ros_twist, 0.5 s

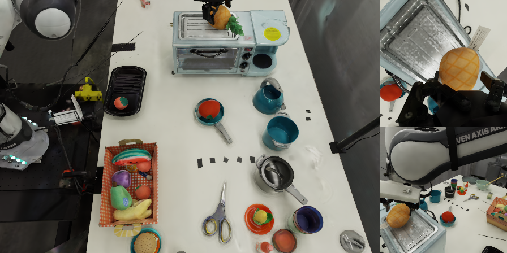R 719 417 247, 19 15 -97, 69 68 24, 88. Camera 567 -390 919, 2 45 -89, 100 -5 0

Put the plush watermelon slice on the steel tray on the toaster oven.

twist: {linear: {x: -0.084, y: -0.134, z: 0.071}, angular: {x: 0.10, y: -0.02, z: 0.20}}
gripper: {position: 0.088}
